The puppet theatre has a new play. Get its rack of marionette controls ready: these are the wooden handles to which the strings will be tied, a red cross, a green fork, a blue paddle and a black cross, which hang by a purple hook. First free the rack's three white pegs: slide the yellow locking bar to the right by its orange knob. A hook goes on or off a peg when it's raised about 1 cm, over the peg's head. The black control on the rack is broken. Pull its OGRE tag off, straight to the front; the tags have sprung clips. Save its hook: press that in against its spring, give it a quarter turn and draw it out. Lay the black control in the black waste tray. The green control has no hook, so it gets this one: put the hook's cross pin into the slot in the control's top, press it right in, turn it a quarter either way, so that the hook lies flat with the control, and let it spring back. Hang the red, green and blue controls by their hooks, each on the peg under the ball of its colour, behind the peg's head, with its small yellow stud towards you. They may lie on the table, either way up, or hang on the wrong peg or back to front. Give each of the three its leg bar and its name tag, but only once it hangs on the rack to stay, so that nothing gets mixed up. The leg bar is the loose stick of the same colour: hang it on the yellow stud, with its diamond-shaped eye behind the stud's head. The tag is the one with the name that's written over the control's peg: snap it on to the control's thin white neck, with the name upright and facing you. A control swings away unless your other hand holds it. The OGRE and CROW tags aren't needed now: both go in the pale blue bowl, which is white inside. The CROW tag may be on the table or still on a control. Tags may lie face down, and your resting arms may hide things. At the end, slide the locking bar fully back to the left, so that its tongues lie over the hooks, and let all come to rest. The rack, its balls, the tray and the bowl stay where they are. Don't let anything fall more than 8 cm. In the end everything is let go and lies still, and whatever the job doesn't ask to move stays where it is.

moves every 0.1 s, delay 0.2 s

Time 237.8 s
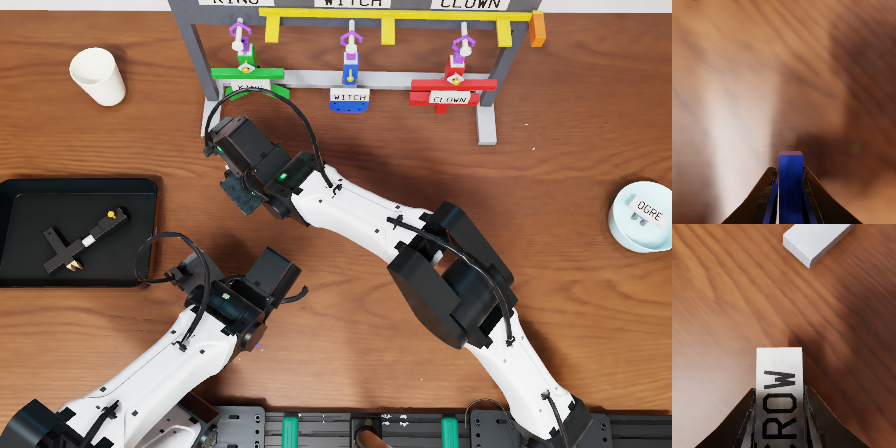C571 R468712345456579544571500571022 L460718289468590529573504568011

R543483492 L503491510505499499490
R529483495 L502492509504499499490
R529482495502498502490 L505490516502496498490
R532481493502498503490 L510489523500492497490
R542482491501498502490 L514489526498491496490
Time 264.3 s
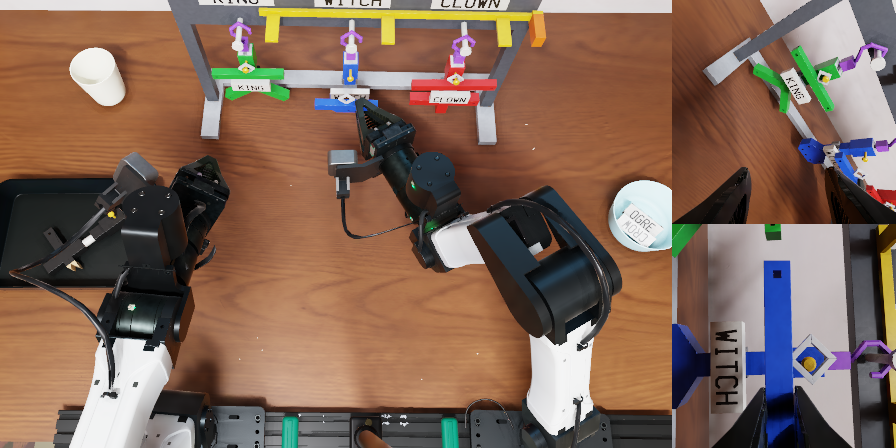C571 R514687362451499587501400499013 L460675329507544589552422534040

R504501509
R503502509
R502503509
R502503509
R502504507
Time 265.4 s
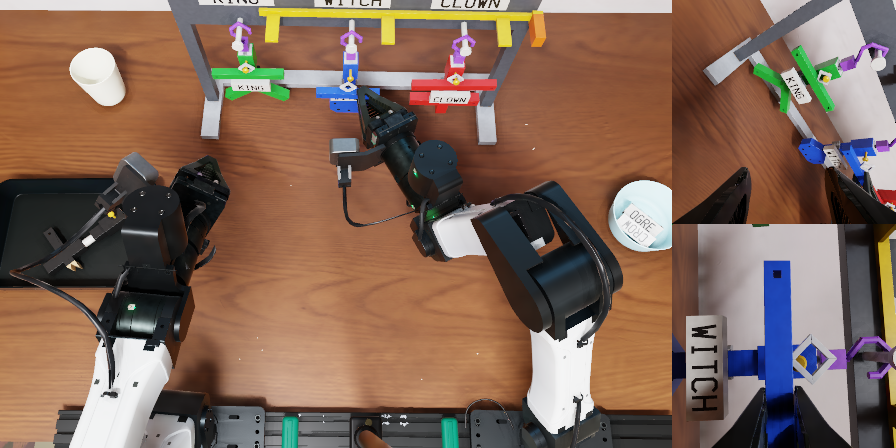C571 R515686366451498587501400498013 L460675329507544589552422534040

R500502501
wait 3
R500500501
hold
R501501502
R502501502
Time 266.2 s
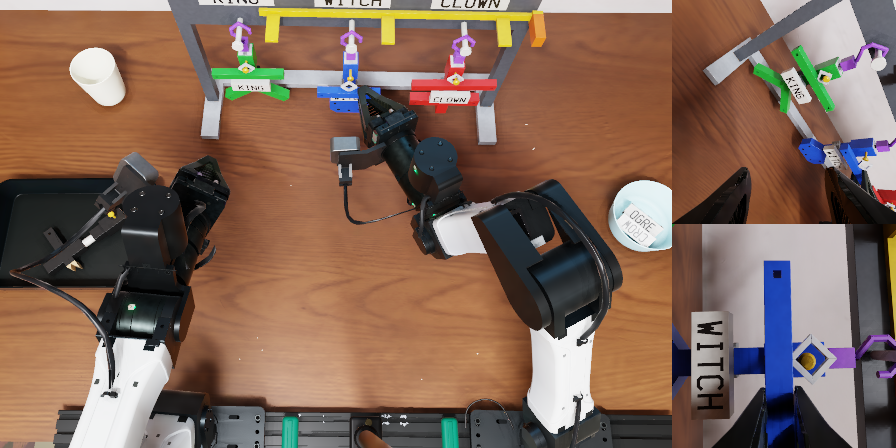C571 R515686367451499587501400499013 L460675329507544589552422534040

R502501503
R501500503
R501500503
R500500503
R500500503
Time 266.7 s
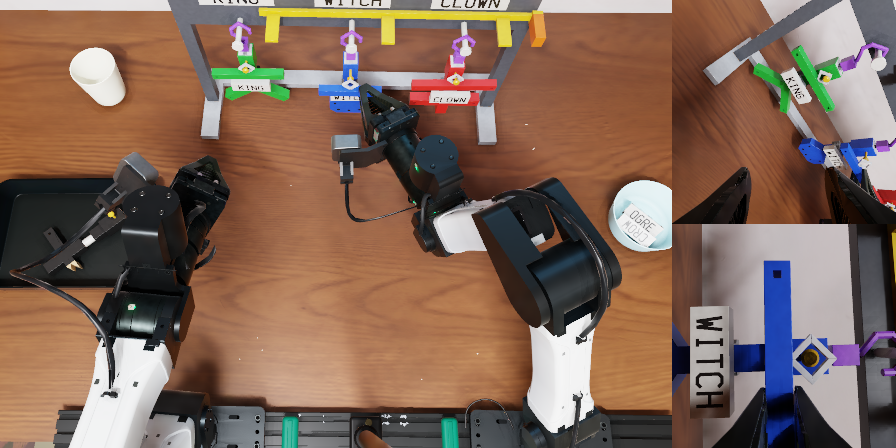C571 R515687368451499587501400499013 L460675329507544589552422534040

R500500504
R500499504
R501500504
R500500503
R500500504
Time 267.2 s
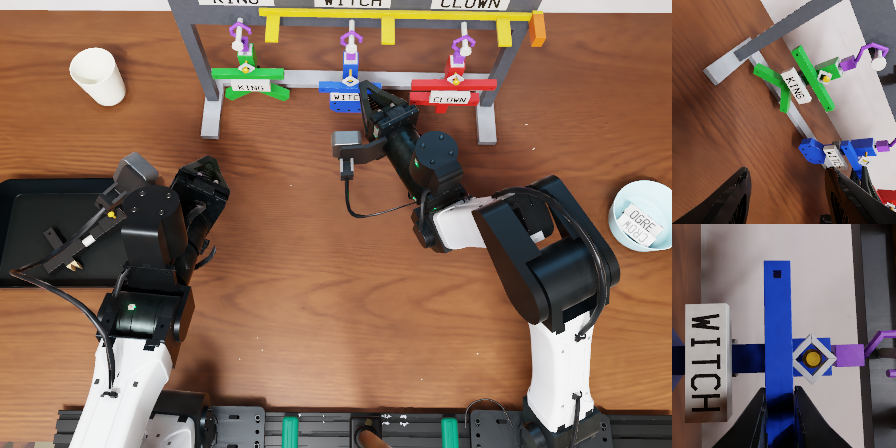C571 R515687370451499587501400499013 L460675329507544589552422534040

R500500504
R500501505
R500502504
R500503503
R500502502
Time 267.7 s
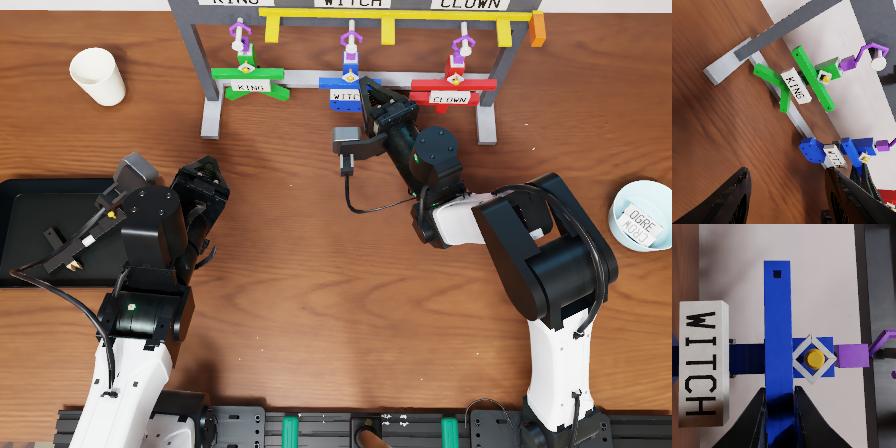C571 R515687372451499587501400499013 L460675329507544589552422534040

hold
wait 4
R500501500
R500502500
R500502500
hold
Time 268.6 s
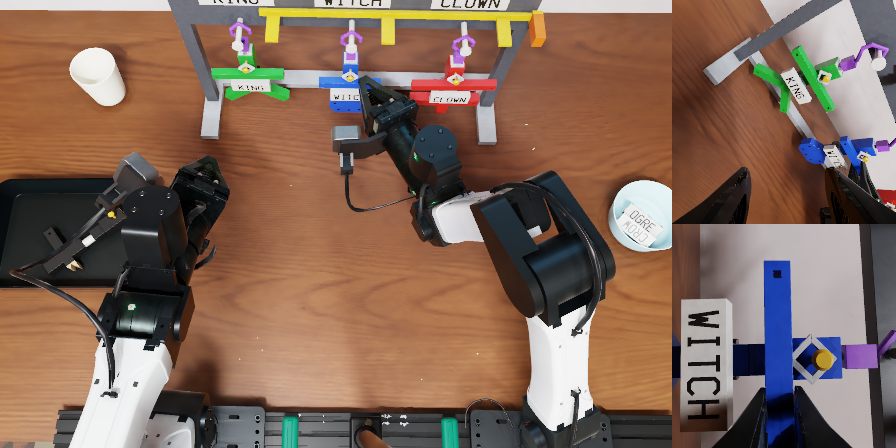C571 R515688372451499587501400499013 L460675329507544589552422534040

hold
hold
R501501499500500501514
R501501499500500501512
R500501499499500500509
hold
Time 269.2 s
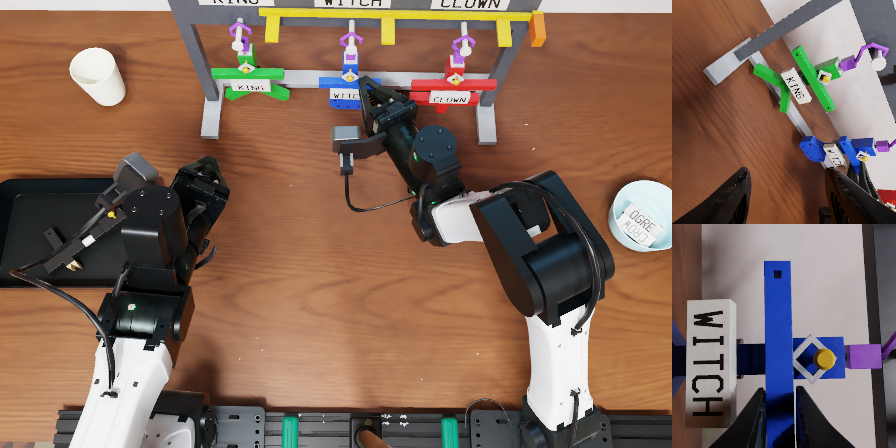C571 R515688372451499587501400500024 L460675329507544589552422534040

hold
hold
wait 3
R500498499
R502498497
R503497495
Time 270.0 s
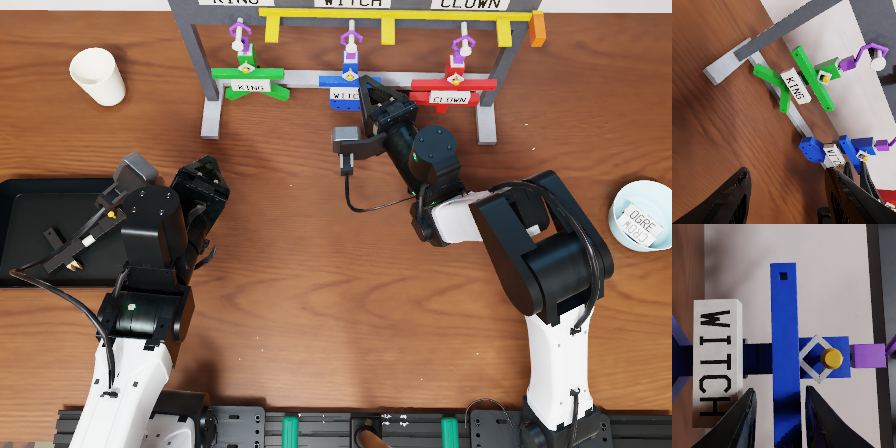C571 R515689372451500587501400500024 L460675329507544589552422534040

R507498487
R511498479
R517494475501501504500
R521490475500502507500
R524486482497504512500
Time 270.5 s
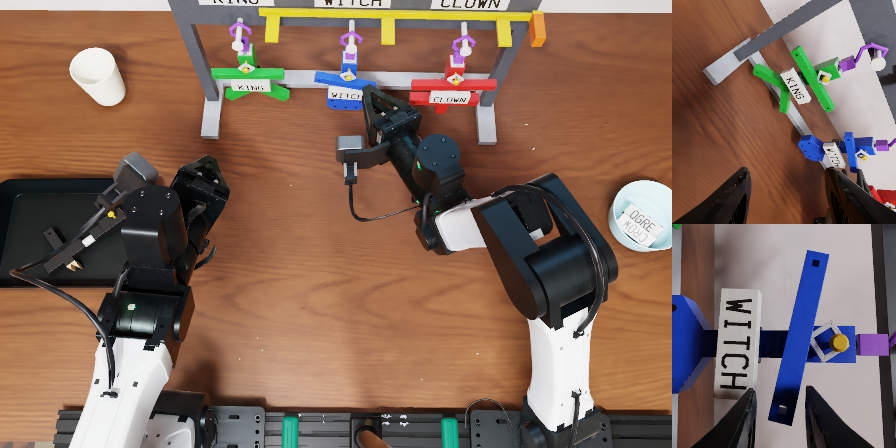C571 R518690367451501587501400502024 L460675329507544589552422534040

R526482489496506517500
R528479495495507521500
R529480497494509524500
R531481499493510525500
R531481499492510526500
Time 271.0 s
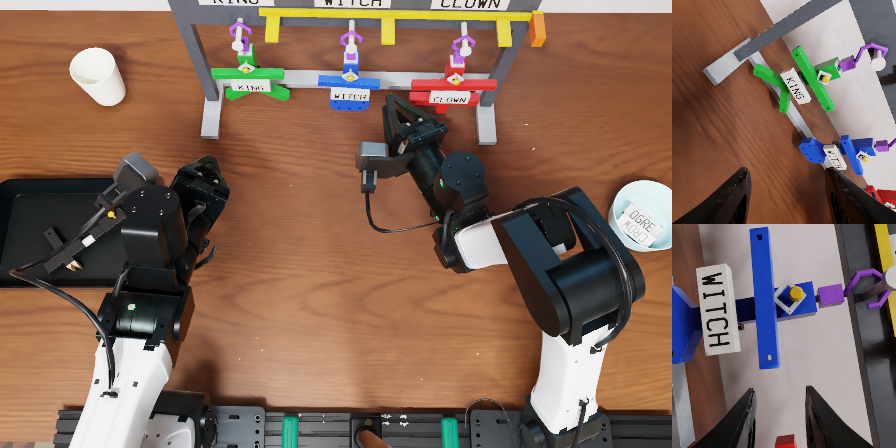C571 R527686363456499590519402508024 L460675329507544589552422534040

R532481499492510526500
R532483498491511526500
R532484498491511526504
R532485498491511526500
R533484498492511526500
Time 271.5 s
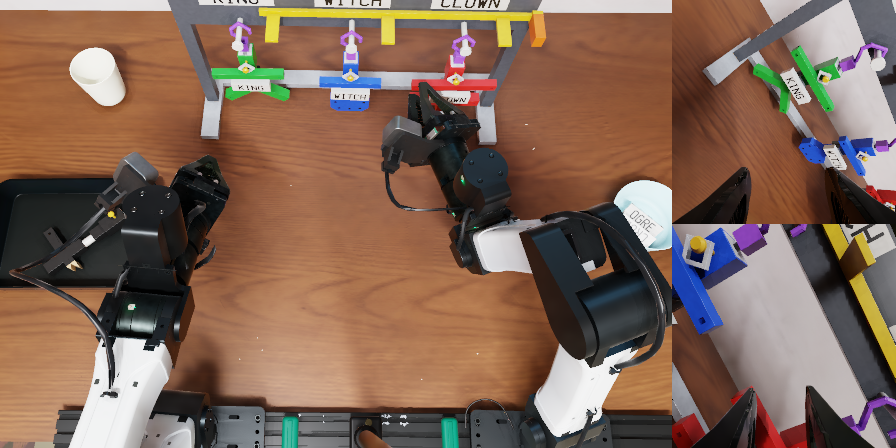C571 R537679364468498595549414515025 L460675329507544589552422534040

R533485498492511526500
R532485498492511526500
R532485497493511526500
R531483497493511526500
R531482498494511526500
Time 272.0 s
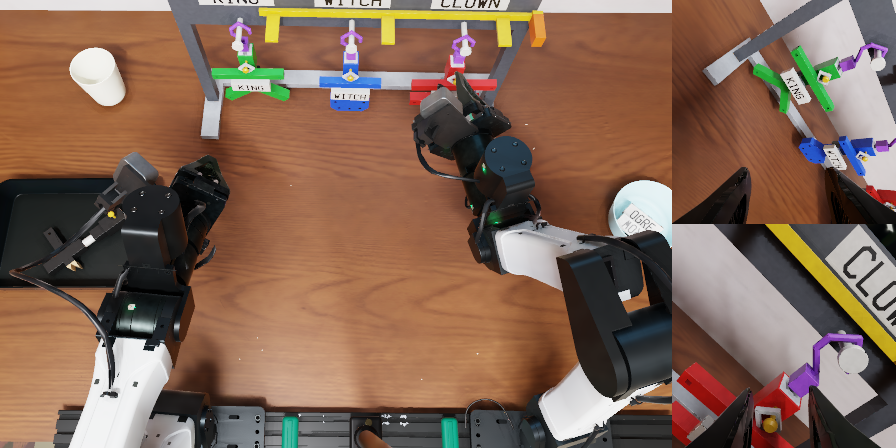C571 R548674364480503598574435517027 L460675329507544589552422534040

R531480499495511526500
R530476500496511526500
R529472502496511526500
R528467503498511526500
R520469503502508520500
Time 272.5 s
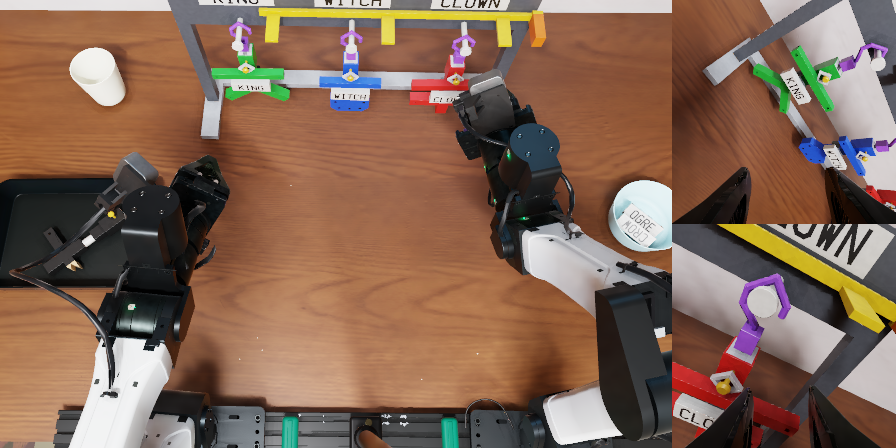C571 R560673363491516598591462515027 L460675329507544589552422534040

R518473503502508518500
R516478502500507516500
R517477502500507515500
R513474503503505512500
R511475503503504510500
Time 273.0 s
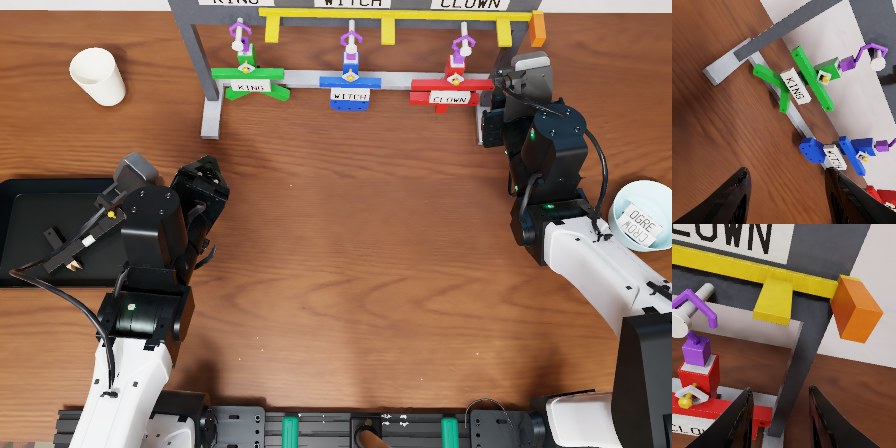C571 R567669363497522598599484506027 L460675329507544589552422534040

R509479502502504509500
R509479502502504508500
R508477502503503508500
R509477502503503508500
R508478502503503507500
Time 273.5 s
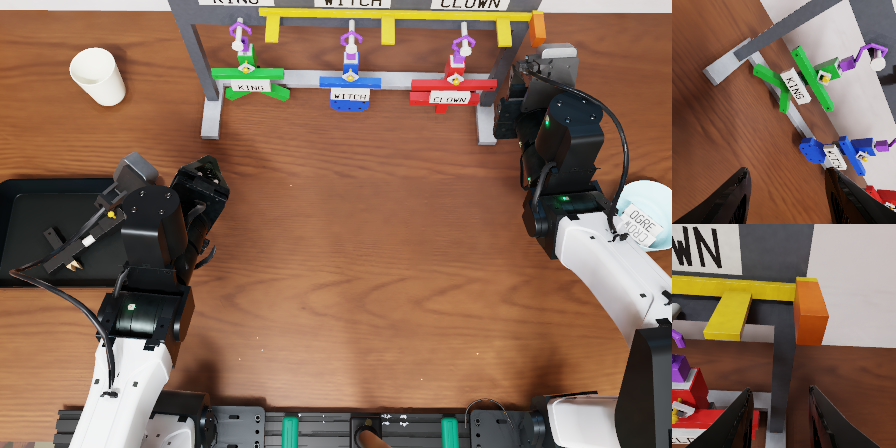C571 R571667363500525597600495501027 L460675329507544589552422534040

R505480502503501505500
R502481502504500503500
R500482502504500502500
R499483502504500501500
R500483502504500500500
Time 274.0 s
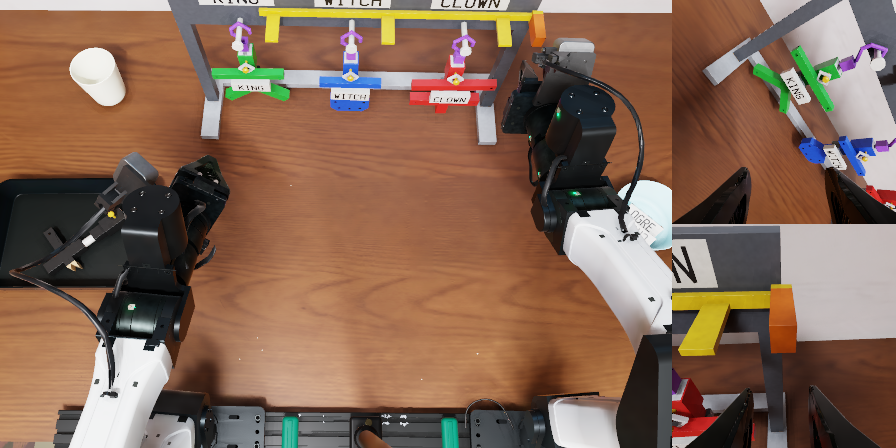C571 R573666364501526596600502498027 L460675329507544589552422534040

R500483502504500500500
R500486501504500500500
R500492501
R500497501
hold
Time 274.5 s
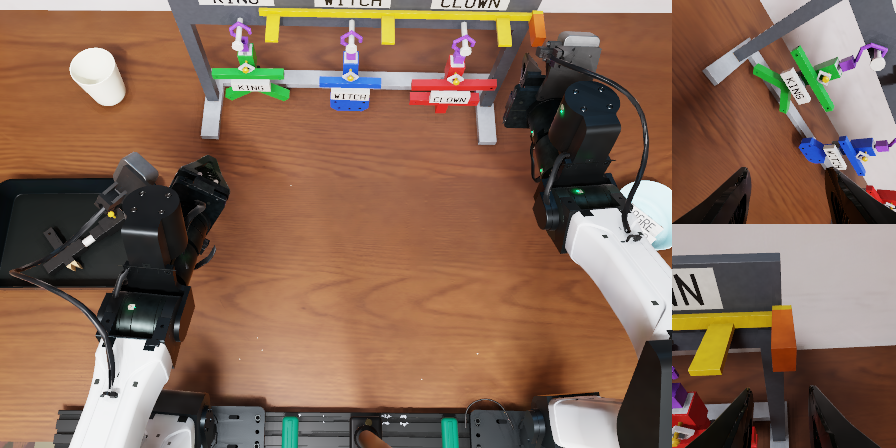C571 R573662364501523597600502498027 L460675329507544589552422534040

hold
hold
hold
hold
hold
hold
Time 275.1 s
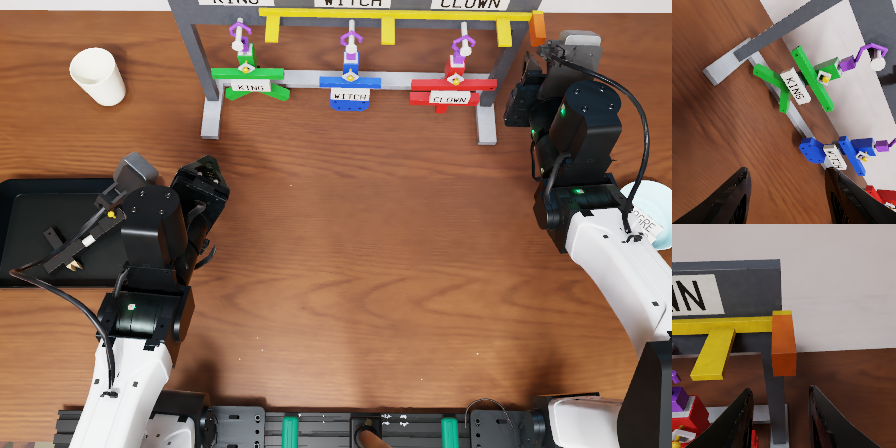C571 R573661364501522597600502498027 L460675329507544589552422534040

R501501503
R501500507500499499500
R502499514
R503503520500498500500
R502509522
R501512522498498499500
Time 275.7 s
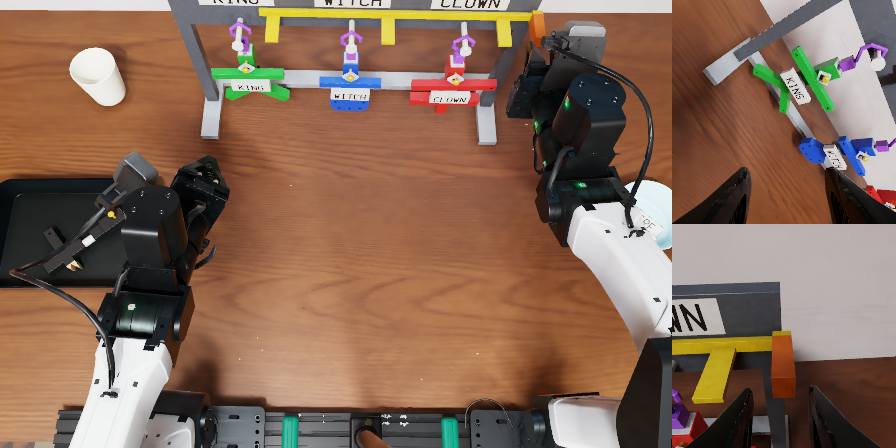C571 R574658368501519598600503499027 L460675329507544589552422534040

R499512517497498499494
R500511513498499499494
R497510508
R494510505
R485510503
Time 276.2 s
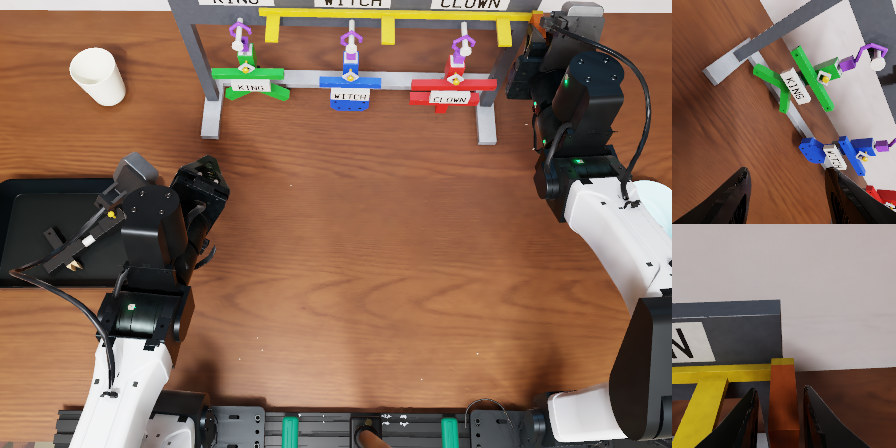C571 R574659374500519598600503500022 L460675329507544589552422534040

R479509503
R472509503
R466509503
R468509503
R473509502
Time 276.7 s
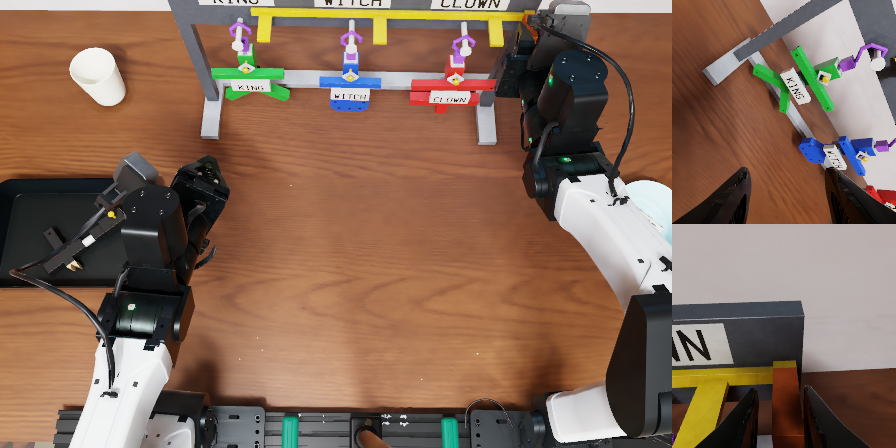C571 R568658374501519598600502499022 L460675329507544589552422534040

R481509502
R485509502
R488509502
R488509501497498500500
R489509501497498500500
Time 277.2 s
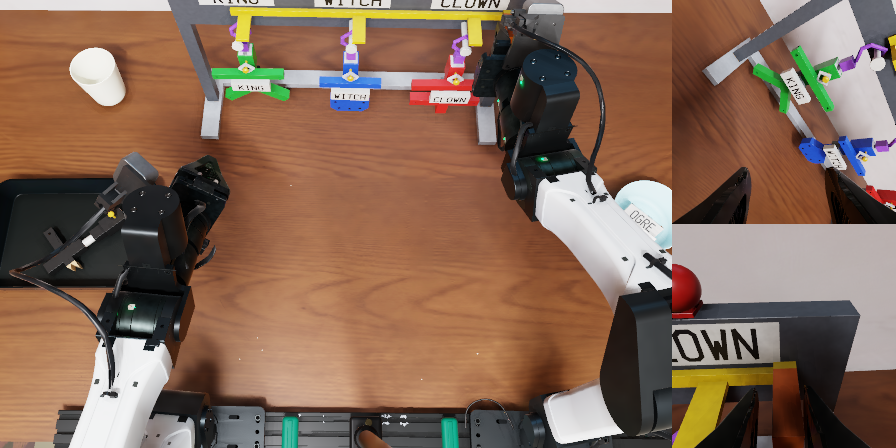C571 R563658374502518598600501498022 L460675329507544589552422534040

R489509501497498500500
R489509501497498500500
R489509501497498501500
R492509499498498501500
R496508496
R500506486
